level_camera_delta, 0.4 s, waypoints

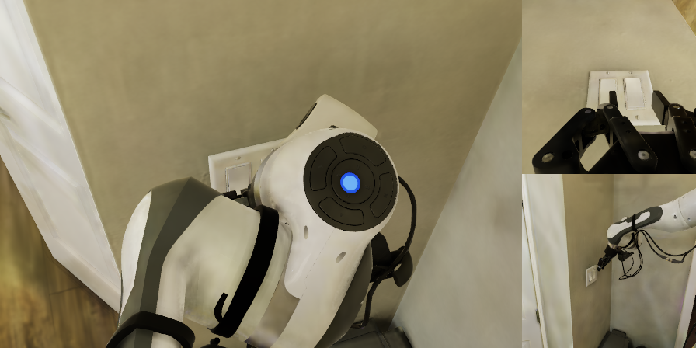R 14 700 440, -15 85 50, -96 -1 -28, 44. Camera 1099, 1 83 56, 100 -1 0

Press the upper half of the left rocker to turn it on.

R512480470497498498543
